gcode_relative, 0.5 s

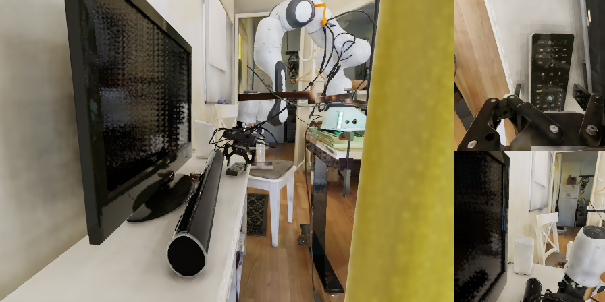R 467 167 19, 17 -5 -98, 96 -22 17, 80. Camera 403 1216 319, 10 -97 -21, -99 -10 0

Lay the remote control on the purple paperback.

G91 G1 X0.2 Y0.4 Z0.4 A0.2 B0.2 C0.5 S36.2
